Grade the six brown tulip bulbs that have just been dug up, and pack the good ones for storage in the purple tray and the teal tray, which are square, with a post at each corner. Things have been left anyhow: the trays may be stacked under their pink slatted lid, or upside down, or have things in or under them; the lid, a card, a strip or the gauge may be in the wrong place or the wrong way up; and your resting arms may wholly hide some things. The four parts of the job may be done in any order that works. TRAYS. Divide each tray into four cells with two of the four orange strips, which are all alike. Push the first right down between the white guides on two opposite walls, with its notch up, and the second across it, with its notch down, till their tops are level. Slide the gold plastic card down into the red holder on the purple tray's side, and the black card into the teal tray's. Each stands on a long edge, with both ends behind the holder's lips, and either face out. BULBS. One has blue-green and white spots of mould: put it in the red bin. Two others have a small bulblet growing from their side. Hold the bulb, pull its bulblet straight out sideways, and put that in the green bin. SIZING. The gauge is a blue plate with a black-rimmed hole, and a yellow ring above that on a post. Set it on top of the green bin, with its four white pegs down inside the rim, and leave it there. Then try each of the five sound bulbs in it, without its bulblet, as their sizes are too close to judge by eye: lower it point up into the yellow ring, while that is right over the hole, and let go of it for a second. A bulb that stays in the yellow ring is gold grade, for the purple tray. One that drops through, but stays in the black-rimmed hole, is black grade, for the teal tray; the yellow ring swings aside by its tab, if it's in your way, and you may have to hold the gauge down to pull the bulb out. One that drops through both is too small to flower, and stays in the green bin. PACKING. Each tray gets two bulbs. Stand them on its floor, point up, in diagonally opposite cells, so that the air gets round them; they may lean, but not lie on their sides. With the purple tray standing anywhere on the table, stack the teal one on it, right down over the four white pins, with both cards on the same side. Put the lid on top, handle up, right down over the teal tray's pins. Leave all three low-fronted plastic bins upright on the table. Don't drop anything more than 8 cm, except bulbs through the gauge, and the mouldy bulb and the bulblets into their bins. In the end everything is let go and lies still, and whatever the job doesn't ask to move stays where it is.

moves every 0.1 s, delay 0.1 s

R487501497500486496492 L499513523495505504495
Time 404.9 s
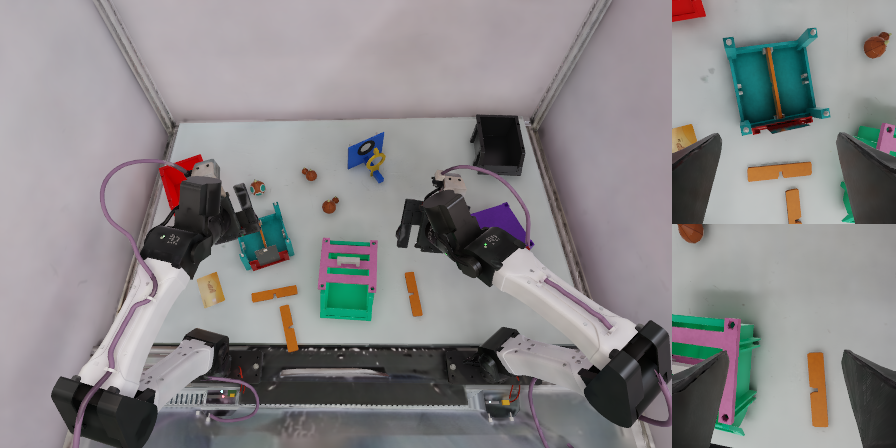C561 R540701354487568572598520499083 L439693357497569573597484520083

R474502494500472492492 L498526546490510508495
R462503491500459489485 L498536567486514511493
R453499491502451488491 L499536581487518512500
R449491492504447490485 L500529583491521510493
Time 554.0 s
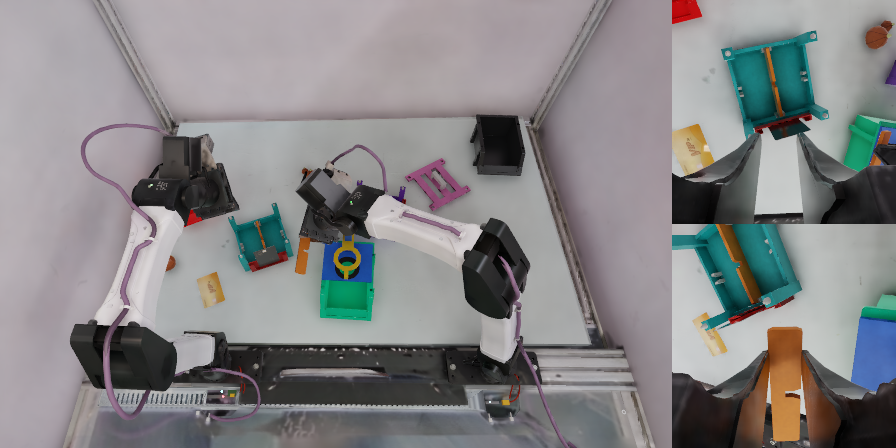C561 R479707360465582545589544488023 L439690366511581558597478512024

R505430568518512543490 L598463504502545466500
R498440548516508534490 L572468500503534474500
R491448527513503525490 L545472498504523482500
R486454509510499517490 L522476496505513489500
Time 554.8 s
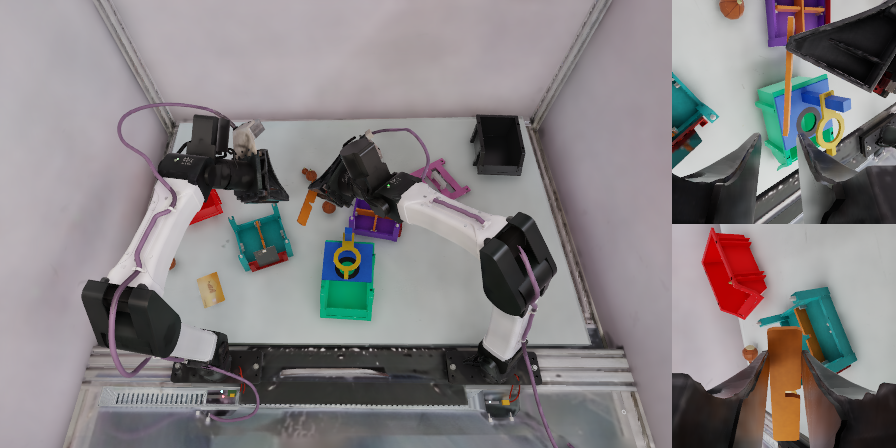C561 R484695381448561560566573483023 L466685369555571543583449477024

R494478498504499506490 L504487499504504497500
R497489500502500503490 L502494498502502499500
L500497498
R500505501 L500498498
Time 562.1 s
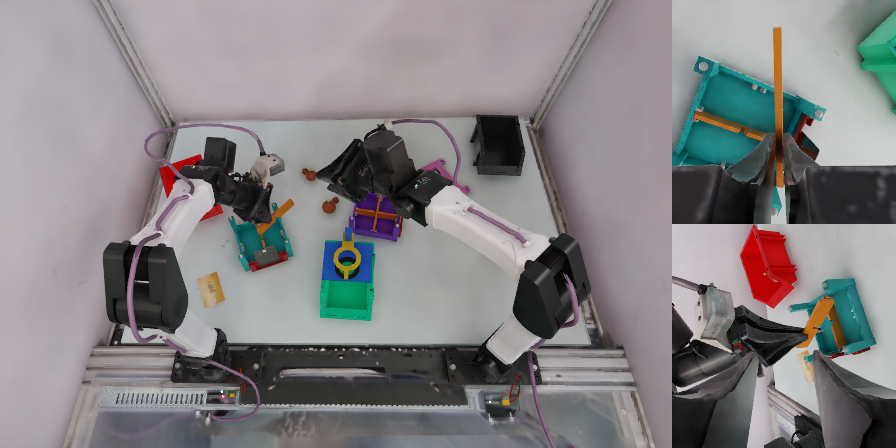C561 R491679376443554562561579487040 L454714372550581532567487427004

R501504502 L469538493511533513496
R500501502 L477538493507526510496
R499499502 L482538494505520507496
R499499501 L489529496503513505496
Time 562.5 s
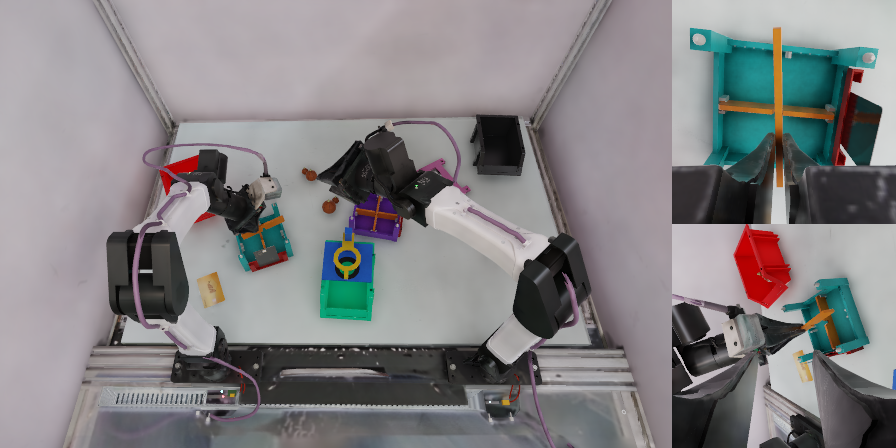C561 R492681376444555562562578487040 L447725371549584525543502410004

R498500501 L492518498502507503496
R498499501 L495507501502503502496
R498499501 L495503501
R498499501 L496504499
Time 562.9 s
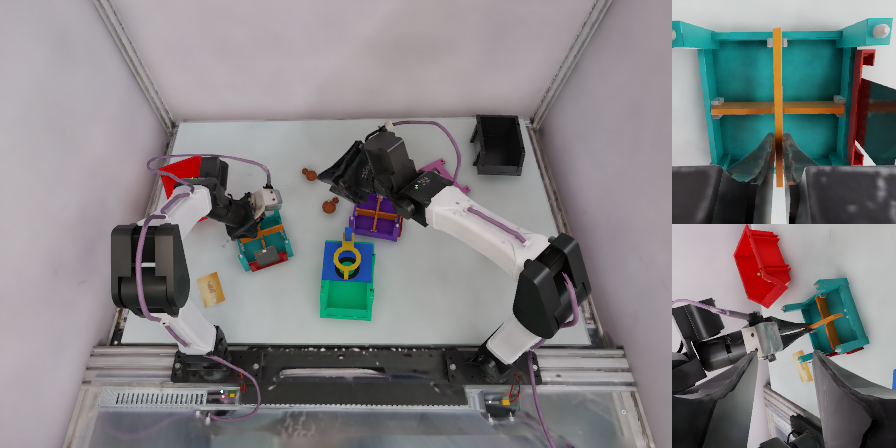C561 R492681376444555562562578487040 L446730370549584523535505406004

L496504498
L496504497
L496503497
L497503498
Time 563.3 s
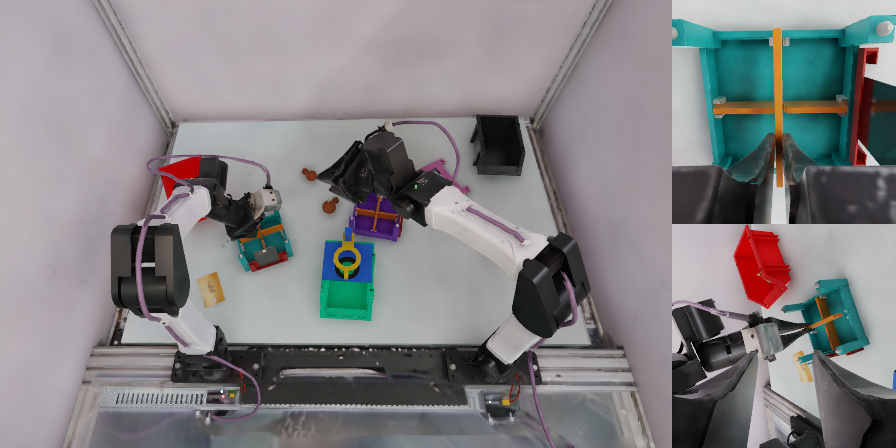C561 R492681376444555562561578487040 L445730370549584523535506406004

L498502499
hold
hold
L499504499
L499507499
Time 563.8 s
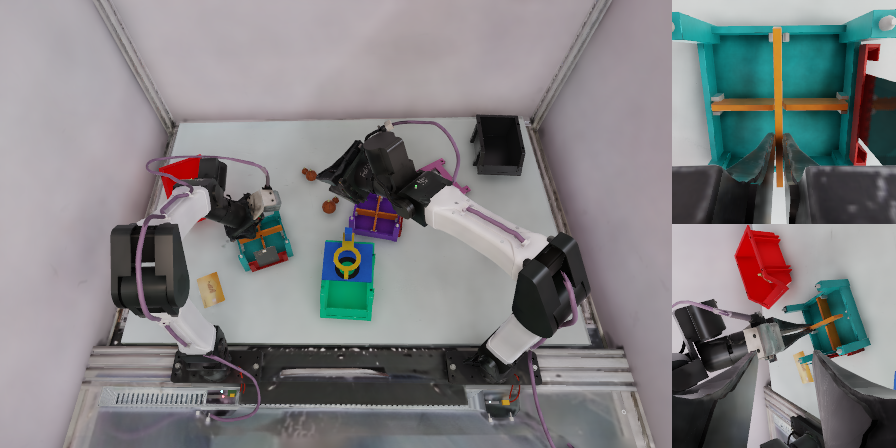C561 R492681376444555562561578487040 L445731370548585523535505407004

L500507500
L500507501
L500506503
L500506503
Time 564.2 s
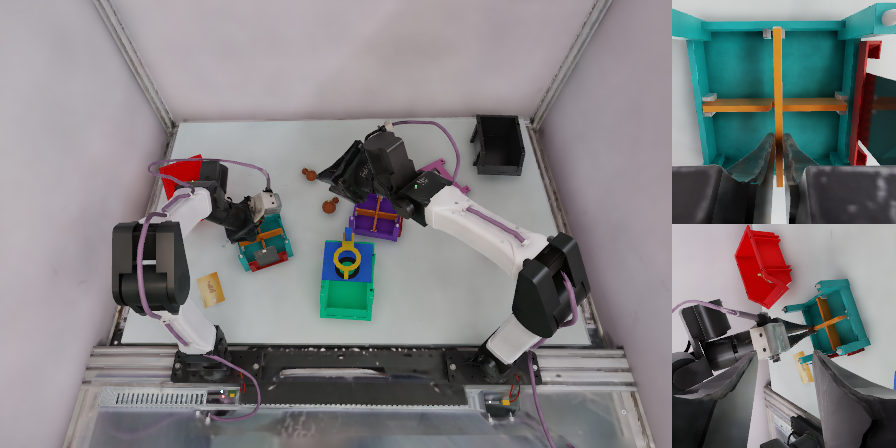C561 R492681376444555562561578487040 L445733369548585522535504407004

L500506503
L500504503
L500502502
hold
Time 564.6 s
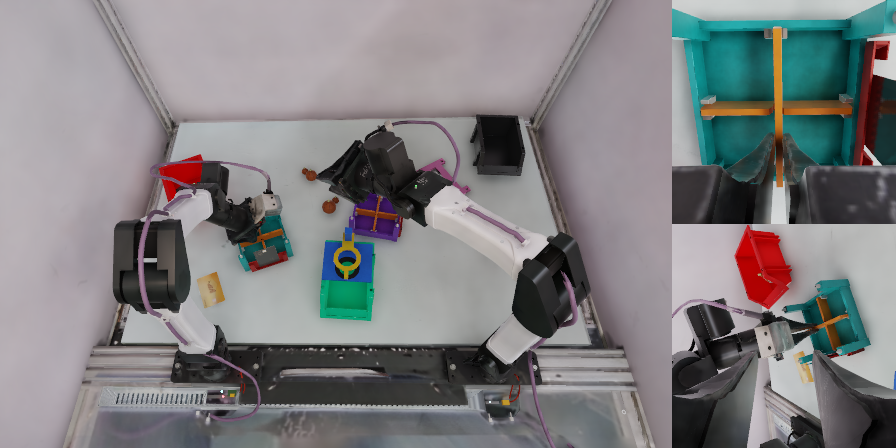C561 R492681376444555562561578487040 L445735369548585522535505407004

hold
hold
L500503501
L500506501
L500508501
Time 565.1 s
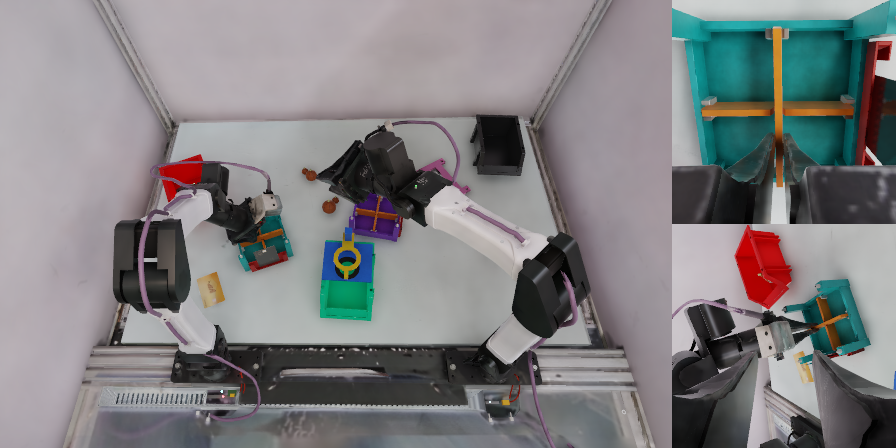C561 R492681376444555562561578487040 L445735370548585523535505407004

L500509501
L500509501
L500509501
L500506501
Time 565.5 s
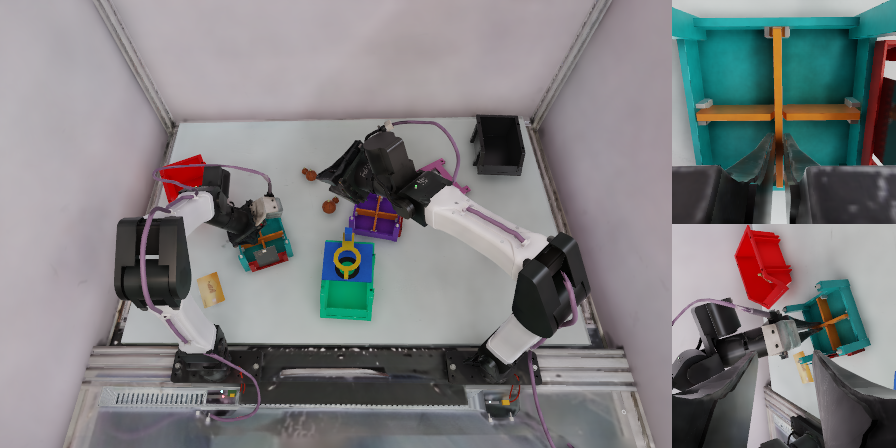C561 R492681376444555562561578487040 L445738370548585522535505407004

L500504501
L500504501
L500504501
L500504501
L500504501
L500504501
L500504501
L500504501
R490507495508487497500 L500503501500500499514
R480515490516475494500 L500503500500500500509
R471522485523464491500 L500502500500500500520
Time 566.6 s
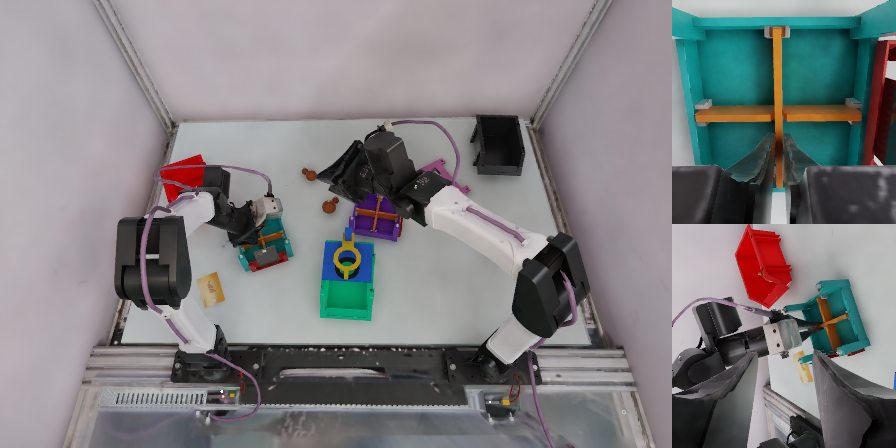C561 R490681376442553562562578491040 L444739370548585522535505407010

R468530481527459488500 L501498499500500500510
R468533478529456487494 L500486500501500500509
R467531476531454488494 L498477499
R465529473532452489493 L497467499
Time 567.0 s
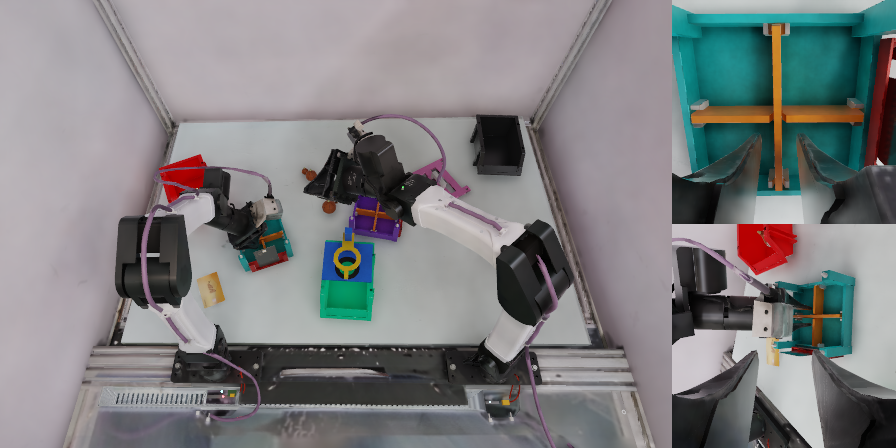C561 R482688373428548549566570528037 L444740369548585522536504407024

R463525472533451490500 L496457500
R462519473534451492500 L497451504503500500500
R464516474534451493500 L498452503503501500500
R466519472533451492495 L480452503502494500500
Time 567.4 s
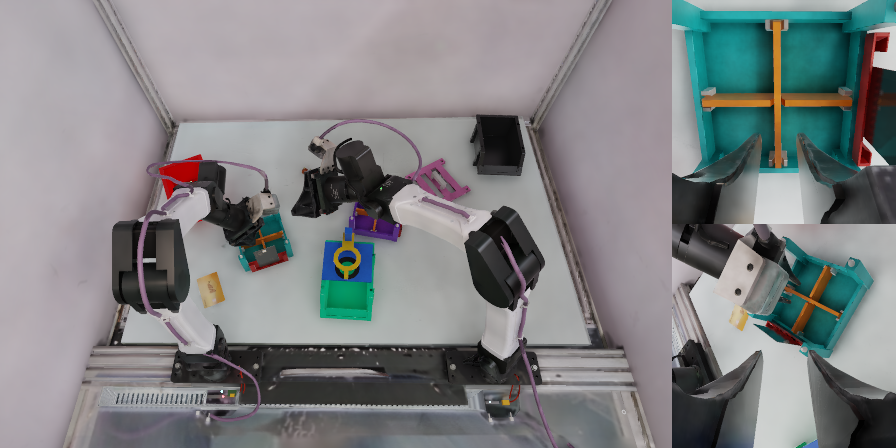C561 R471698367416546528551550570033 L443733369547585522536504407024

R469525470531451489495 L461452504501487500500
R472531468530451488495 L444448507501481500500
R475534466528451487500 L440445508502480500500
R478536465527452486500 L443445506502481500500
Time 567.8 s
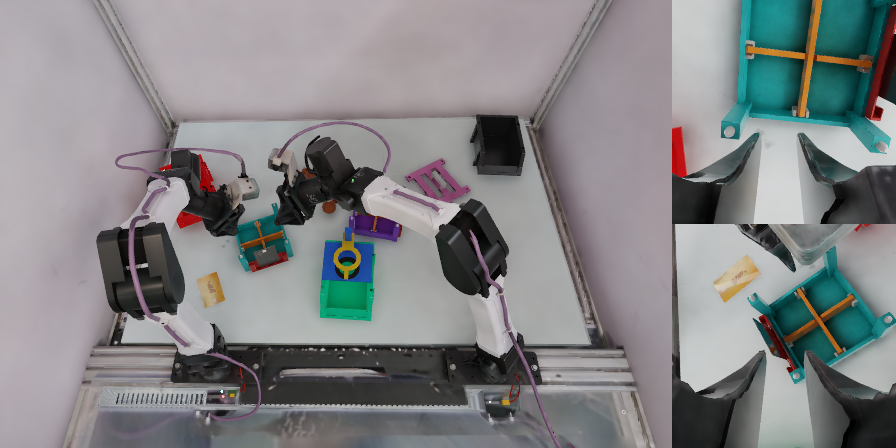C561 R460702363412547505517521596028 L430723372544585529549504413024

R480538465526452486500 L445448504500481500500
R492531469518464488500 L465462499499488500500
R503524473509476490500 L485477496498494499500
R514517478501486492500 L502491492496499498500
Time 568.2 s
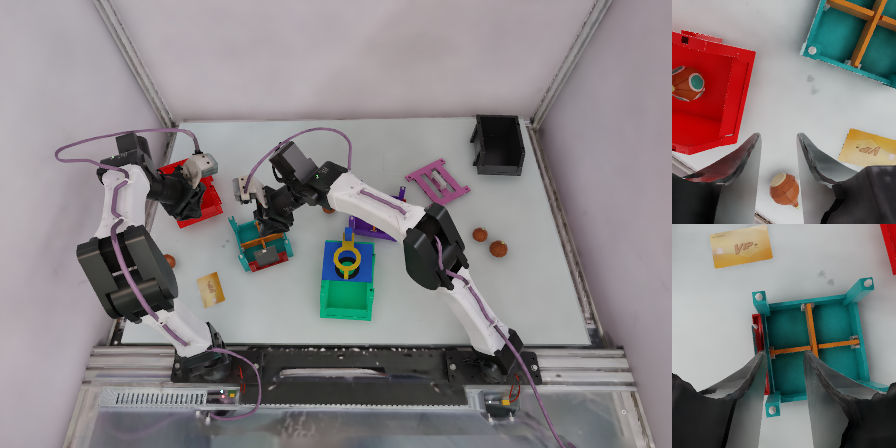C561 R450710357419557487480494598027 L412709376536584541565509424024

R512506486499492496500 L507495493496500498500
R507502489498494498500 L506494496
R506502490497496498500 L505493498
R505501491497497499500 L504493499
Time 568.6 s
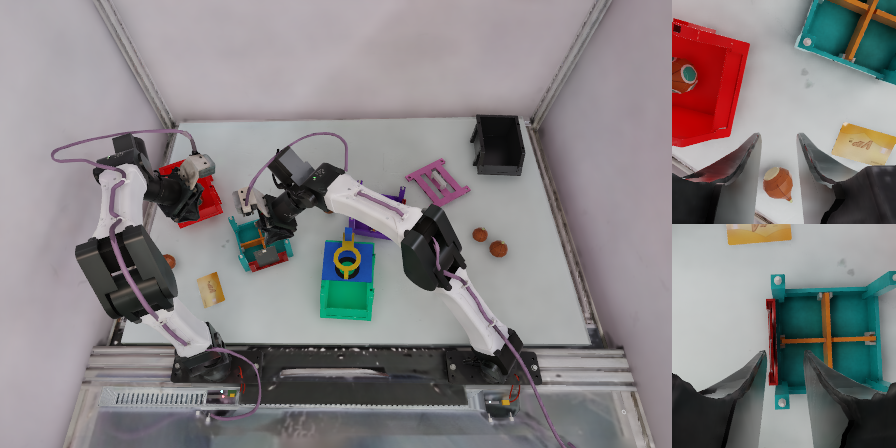C561 R453713355422560482473493596027 L412710374537585538566505425024

R503500494498498500500 L503493501
R501499496 L503495501
R500500498 L502497501
hold
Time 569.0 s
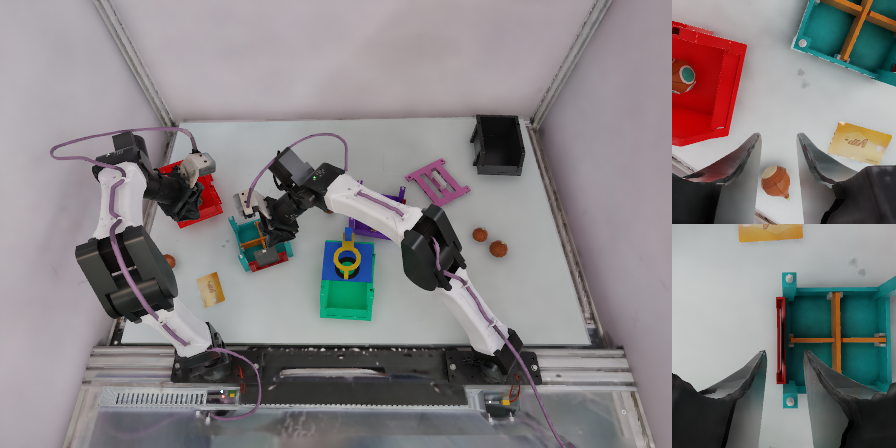C561 R453713353423560479470495595027 L413708374537585537565504424024

hold
hold
hold
hold
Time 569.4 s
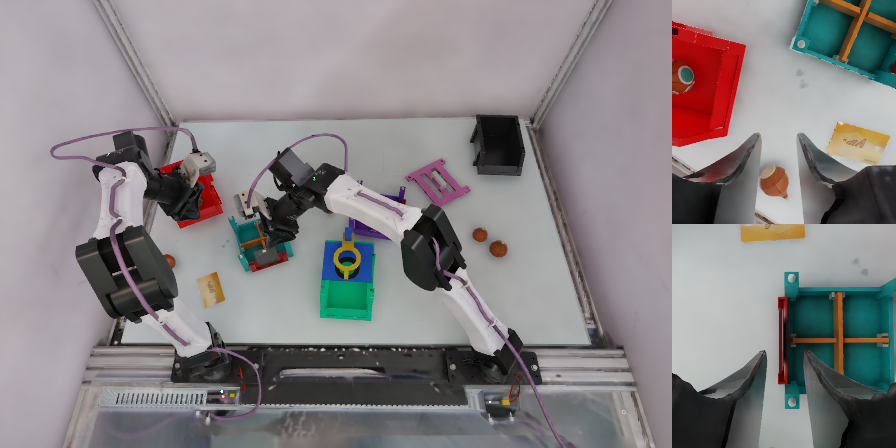C561 R454713353423561479470495595027 L413708374537585537566504425024

R500497501
R499497501
R499497501
R499496501
R499496501
R496503499
R493509497
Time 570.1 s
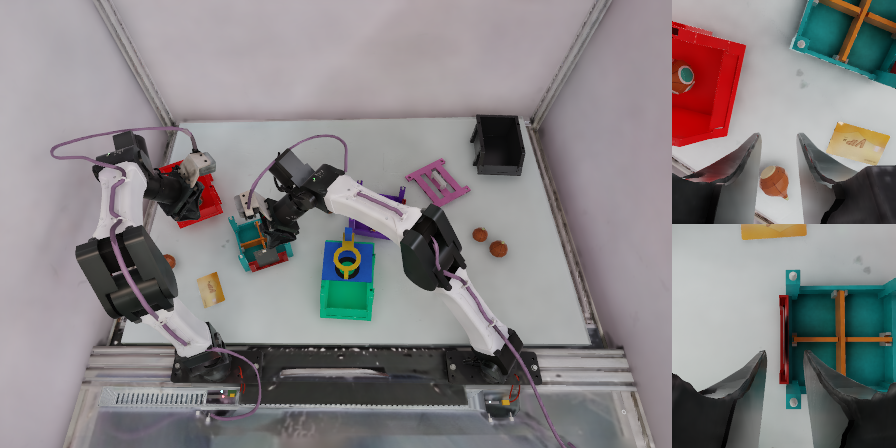C561 R454714353423561479470496595027 L413708374537585537566504425024

R492511496500500500500
R490511495
R489511495
R490514495
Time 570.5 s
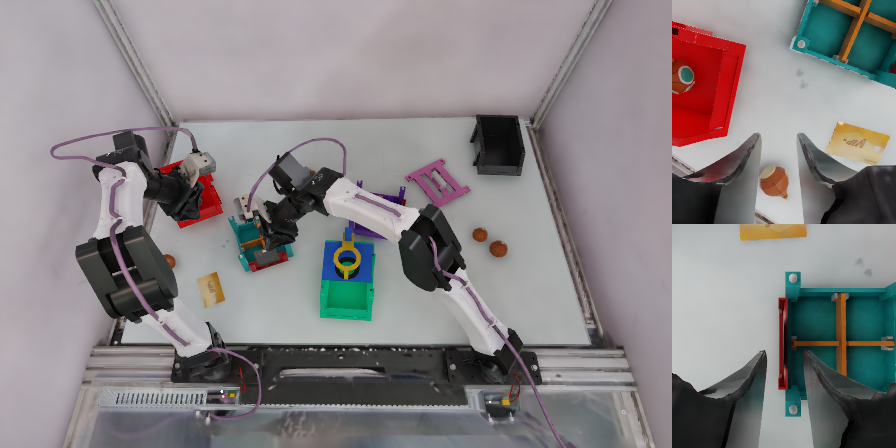C561 R453716352423560479470495595027 L413708374537585537566504425024

R492517496
R494520497498502497500
R494522497498502497500
R494524497498502497500
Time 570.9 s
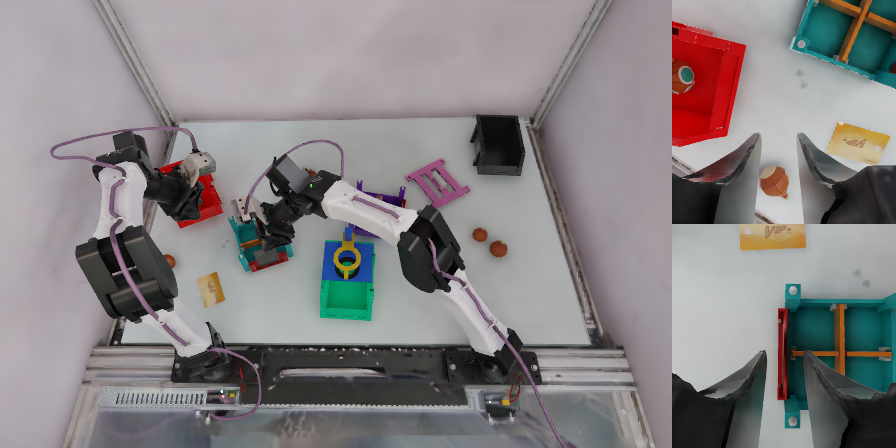C561 R451715351422558479469493595027 L413708374537585537566504425024

R495524497498501496500
R496522498498501496500
R497521499499501496500
R497520499499501496500
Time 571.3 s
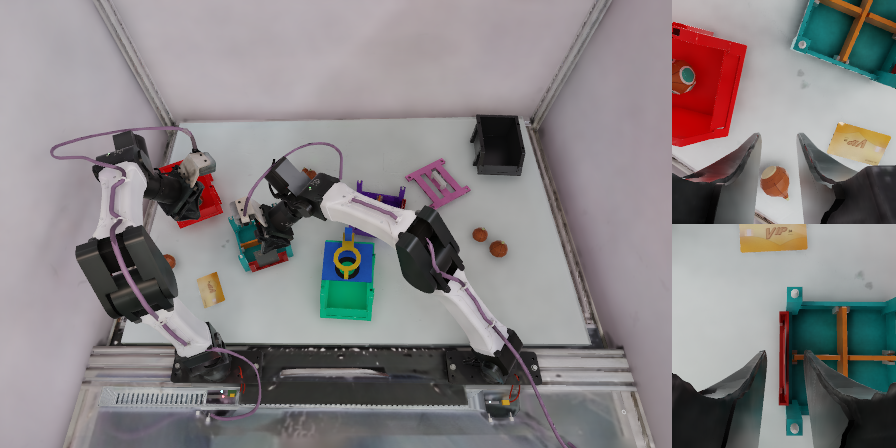C561 R450717351422558479469494595027 L413708374537585537566504425024

R497518499499501496500
R497518500499501496500
R497517500499502497500
R498510501
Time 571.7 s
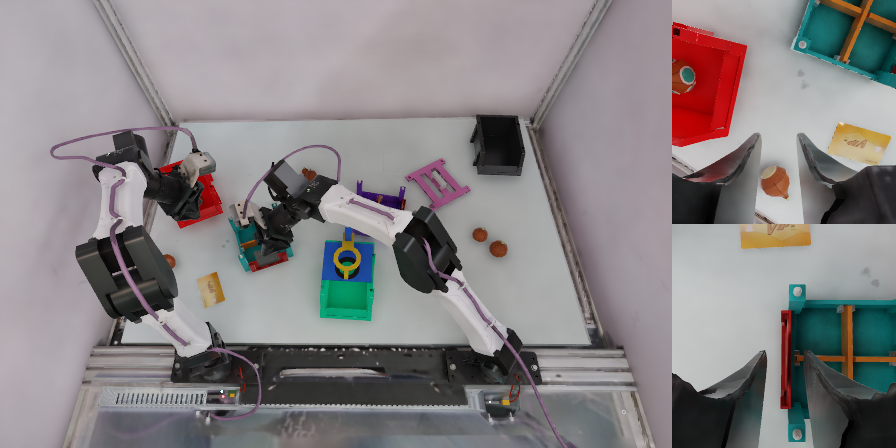C561 R450720350423560478469495595027 L413708374537585537566504425024

R499500502
R499495503
R500496501
R501496501
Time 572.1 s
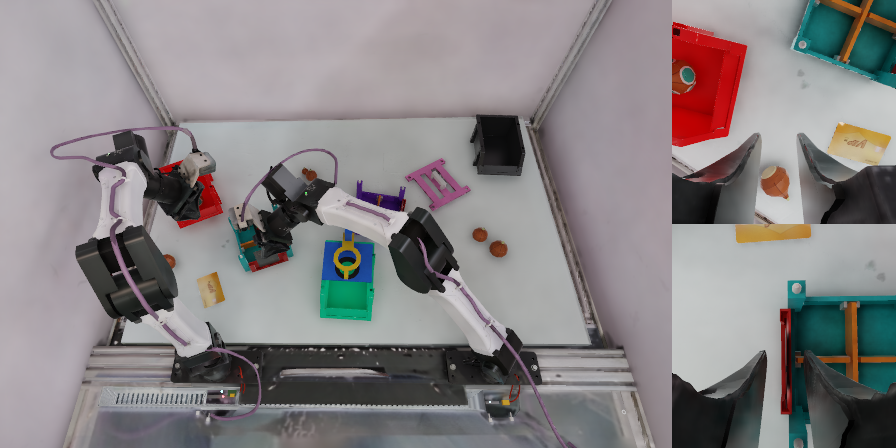C561 R449722350423561479471496596027 L413708374537585537566504425024

R501496500
R501496500
R501497500
R501497499
R501497499
R501497500
R501497500
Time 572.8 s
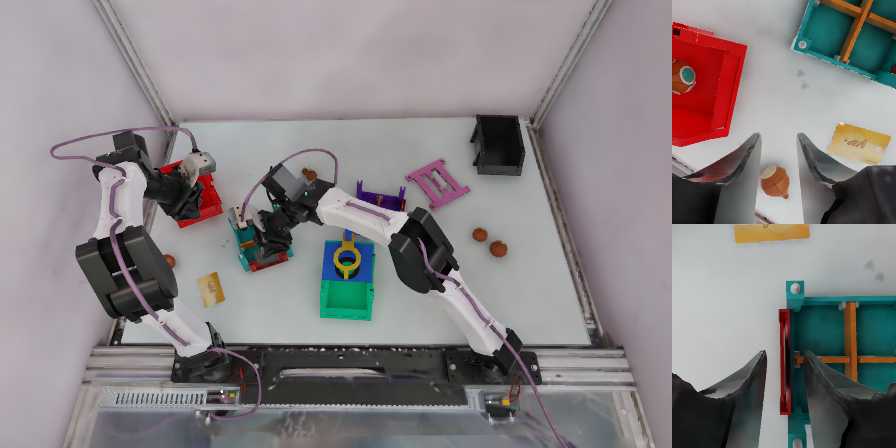C561 R449723351423561479471496596027 L413708374537585537566504425024

R501496500
R501496500
R500495500
R500494501
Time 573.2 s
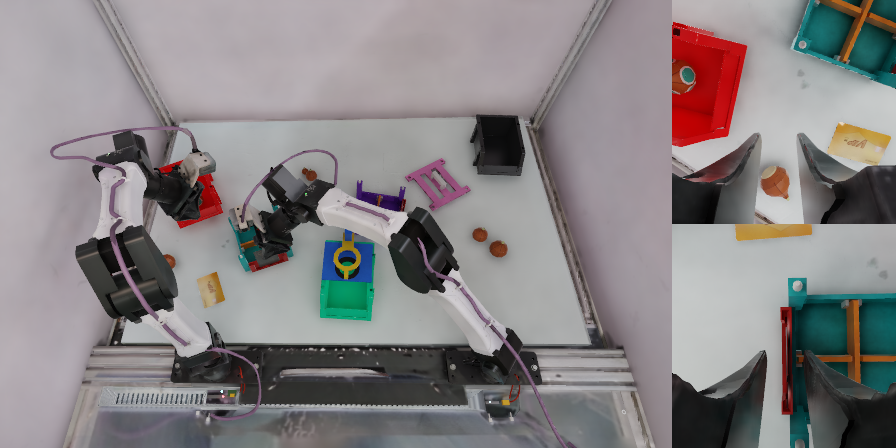C561 R449723350424561479471497596027 L413708374537585537566504425024

R499493501
R499494501
R499494501
R500496501
R500497500
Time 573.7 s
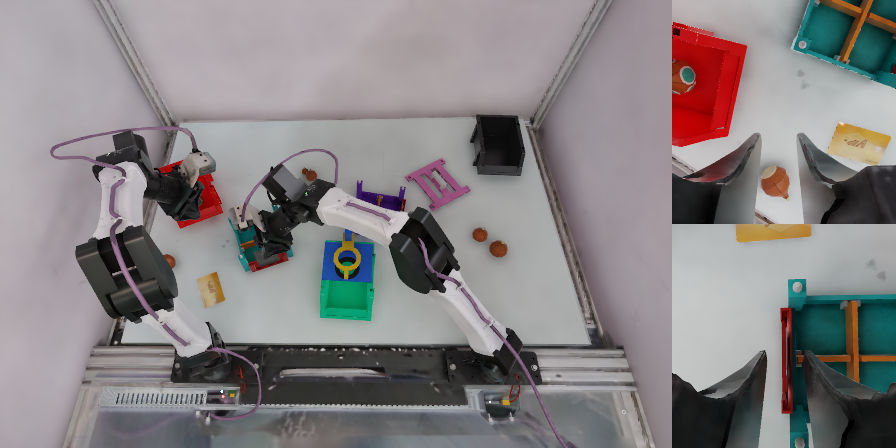C561 R449722350423561479471496596027 L413708374537585537566505425024

R500498501
R500498501
hold
hold
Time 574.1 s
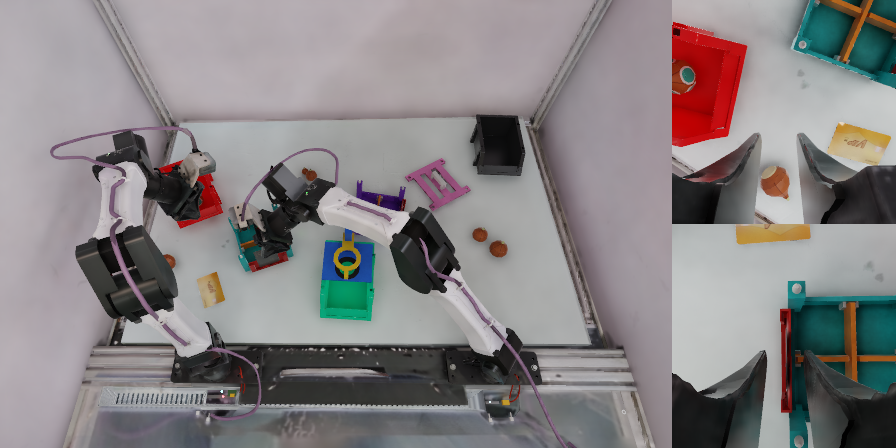C561 R449722350423561479471496596027 L413708374537585537566505425024

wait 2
R499499500500499500473
R499499500500499500473
R499500500500499500483
R501504499
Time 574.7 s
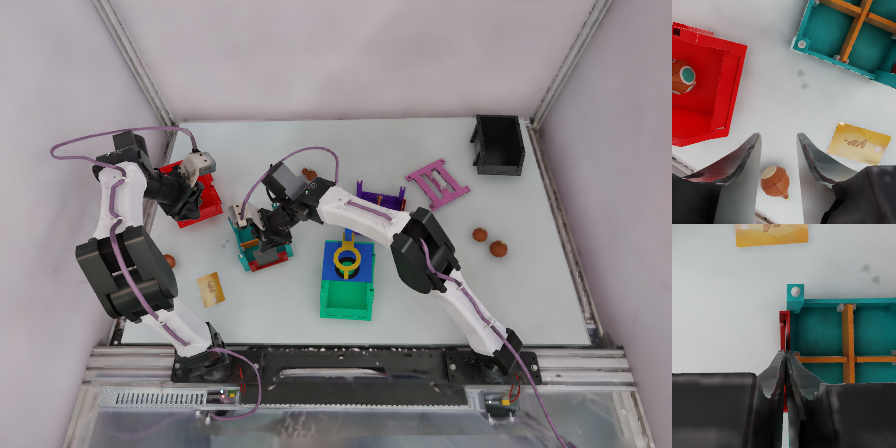C561 R449720351423560480471495596000 L413708374537585537566505425024

R501506499
R501505499
R501505499
R501505499
R500505498
R500505499
R500505499
R500505499
R500505499
R500505499
R501505500
R500504500
R500504499
R500504499
R500504500
R501504500
R501504500
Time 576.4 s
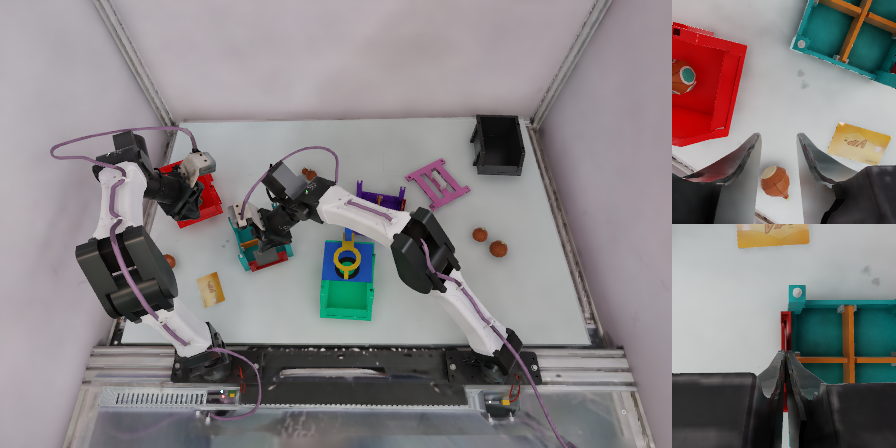C561 R449720350423560479470495595000 L413708374537585537566505425024

R500502500
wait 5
R499492501
R498484501
R498475501
R499469501
